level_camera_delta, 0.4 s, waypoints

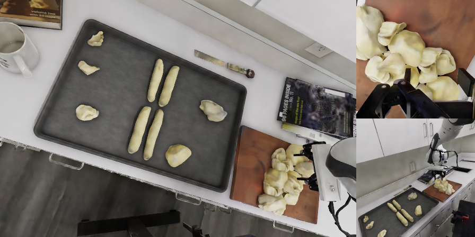R 600 591 5, 1 100 0, -6 0 100, 68. Camera 724, 31 93 21, 95 -32 0

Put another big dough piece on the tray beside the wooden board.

R612498490504528481499
